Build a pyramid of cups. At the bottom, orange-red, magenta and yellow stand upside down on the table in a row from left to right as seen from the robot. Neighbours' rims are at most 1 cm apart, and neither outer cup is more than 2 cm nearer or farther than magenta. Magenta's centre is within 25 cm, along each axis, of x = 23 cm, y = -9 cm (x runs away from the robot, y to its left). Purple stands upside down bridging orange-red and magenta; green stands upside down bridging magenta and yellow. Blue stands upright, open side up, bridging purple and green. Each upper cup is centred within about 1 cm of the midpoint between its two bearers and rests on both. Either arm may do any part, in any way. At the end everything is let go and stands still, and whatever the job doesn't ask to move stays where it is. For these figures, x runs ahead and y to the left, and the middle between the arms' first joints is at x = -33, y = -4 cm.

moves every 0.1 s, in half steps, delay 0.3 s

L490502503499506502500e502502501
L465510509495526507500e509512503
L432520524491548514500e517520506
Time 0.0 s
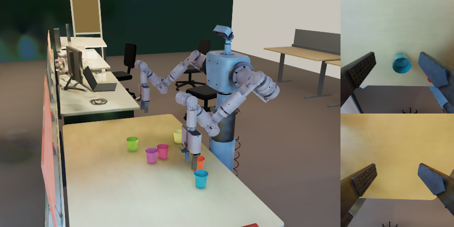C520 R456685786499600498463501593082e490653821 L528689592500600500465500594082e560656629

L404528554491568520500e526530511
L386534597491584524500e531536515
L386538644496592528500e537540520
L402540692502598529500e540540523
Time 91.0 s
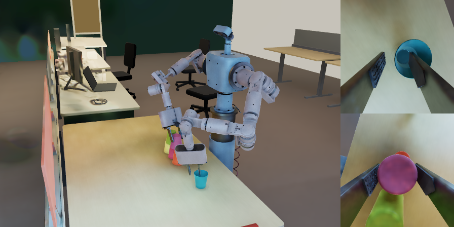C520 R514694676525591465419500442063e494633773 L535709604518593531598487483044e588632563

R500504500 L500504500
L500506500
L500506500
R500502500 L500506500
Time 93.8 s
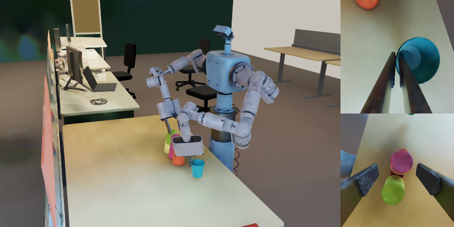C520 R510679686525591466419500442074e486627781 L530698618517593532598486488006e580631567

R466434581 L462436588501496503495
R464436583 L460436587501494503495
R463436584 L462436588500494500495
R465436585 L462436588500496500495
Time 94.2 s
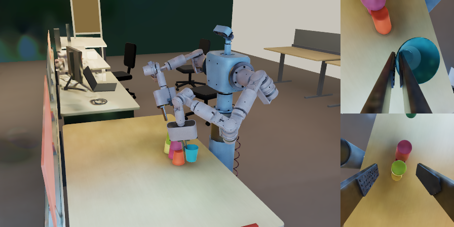C520 R504664703525591466419500442074e479621793 L522684636514593533599487494006e567628576

R465438585 L462436588501496503495e437482573
R464440587 L461436590501494503495e441484581
R470450572 L468448576502496501495
R476462555 L477460558500498500495
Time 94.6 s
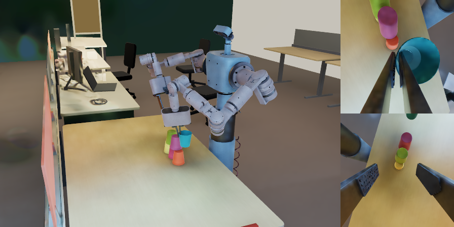C520 R497651721525591466419500442074e474614806 L514671654513593534599486499006e555623587

R487480529 L487478529
R495494509 L497492509e495506515
Le500512506
hold
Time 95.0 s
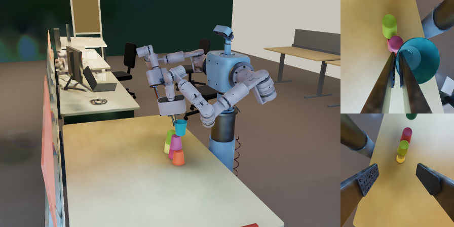C520 R492643732524591465418500443074e472610816 L509663667512593535599487501006e547620598

hold
hold
L487506523500490500495e494508517
L461518577500468500495e482518555
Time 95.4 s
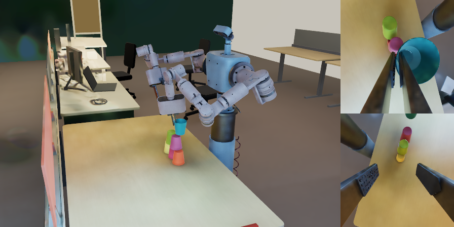C520 R492643732524591466418500443074e472609817 L509663666512593534599487502006e545620602

L447522617500458500495e474522584
L459516600501468503495e480516573
L484504550501488503495e492508533
L498500512
hold
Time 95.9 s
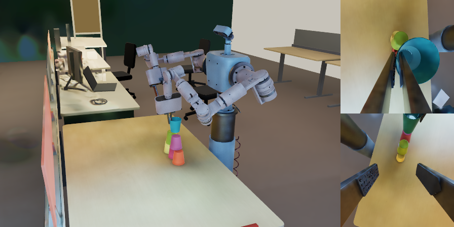C520 R492643732524591465418500443074e472609817 L500666684502593536595487528006e543623610

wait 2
L500502500
L500504500
L502506501
L502506501
L500506500
L500504500499500497495e500510513
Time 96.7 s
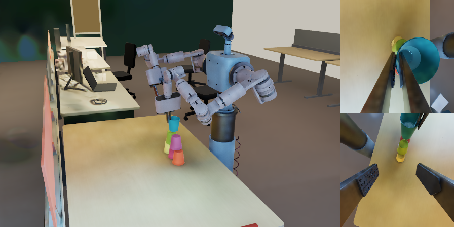C520 R492643732524591465418500443074e472609817 L500667685502593536595487528006e542624613

L500504500e499510515
L501504503
L500506500
L500506500
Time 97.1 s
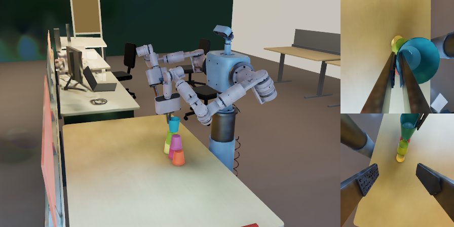C520 R492643732524591465418500443074e472609817 L500668686503593536595487528006e542625614

L500504500
L500504500
L500506500
L500506500
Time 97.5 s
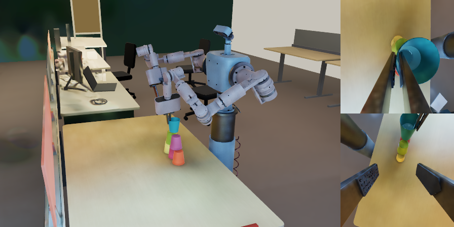C520 R492643732524591465418500443074e472609817 L500669686503593536595486528006e542626615

L500506500
L500504500
L500504500
L500506500
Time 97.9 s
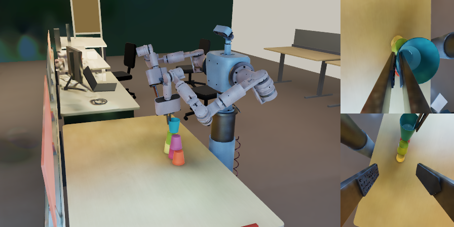C520 R492643732524591465418500443074e472609817 L500670686503593536595486528006e543627615

L500506500
L500506500
hold
L500502500
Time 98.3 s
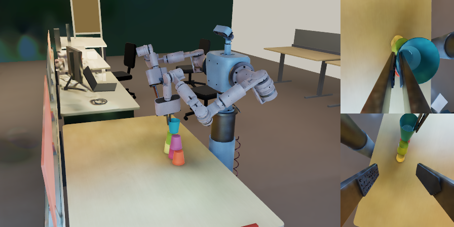C520 R492643732524591465418500443074e472609817 L500671686503593536595486528006e543627615

L500504500
L501506498
L500506500
L500506500
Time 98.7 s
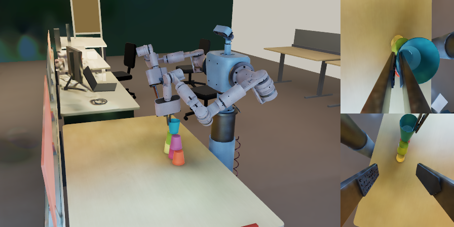C520 R492643732524591465418500443074e472609817 L500671686503593536595486528006e543628615

L500506500
hold
L500500500
hold
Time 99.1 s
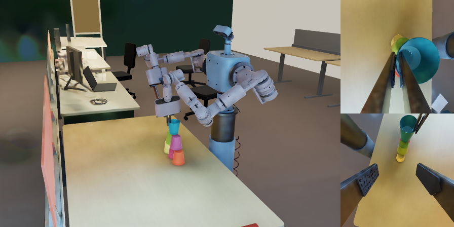C520 R492643732524591465418500443074e472609817 L500672686503593536595486528006e543628615

L500500500
L500498500
hold
L500498500500500500529
L500498500500500500529
L500500500500500500511
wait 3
L501478498
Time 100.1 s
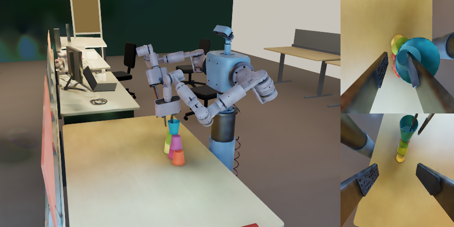C520 R492643732524591465418500443074e472609817 L500672686503593536595486528034e543627615

L501456496
L505432485
L510418474
L514420456
L516428444
L515446448
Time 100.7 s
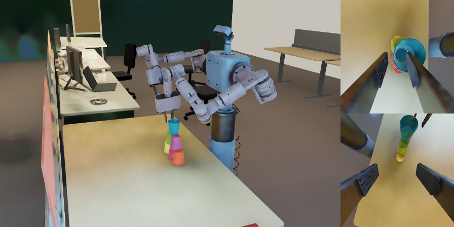C520 R492643732524591465418500443074e472609817 L502660683503593536595486528034e542622613

L514462456
L506482477e503500492
L500496494e501508504
hold
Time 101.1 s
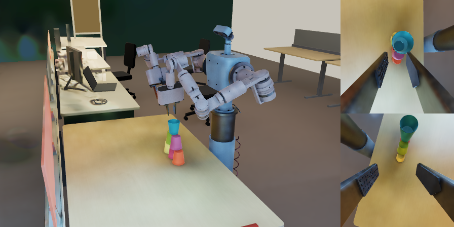C520 R492643732524591465418500443074e472609817 L505648672503593536595486528034e542616607

hold
hold
hold
hold
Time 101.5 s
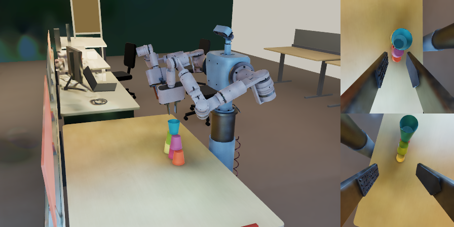C520 R492643732524591465418500443074e472609817 L505647671503593536595486528034e542615607

hold
hold
hold
hold
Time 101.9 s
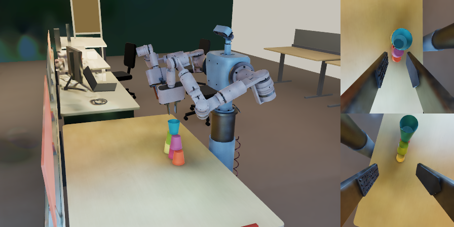C520 R492643732524591465418500443074e472609817 L505647671503593536595486528034e542615607

hold
hold
hold
hold
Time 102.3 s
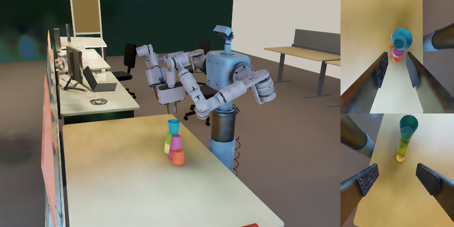C520 R492643732524591465418500443074e472609817 L505647671503593536595486528034e542615607

done
